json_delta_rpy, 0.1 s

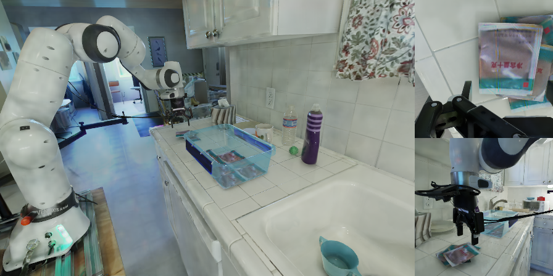R 585 313 69, -2 -6 -100, 91 -41 0, 88. Camera 156 -695 438, 47 79 -38, 84 -53 -7

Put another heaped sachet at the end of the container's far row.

{"arm": {"position": {"x": -0.2, "y": 0.1, "z": -5.2}, "grip": 1.00}}
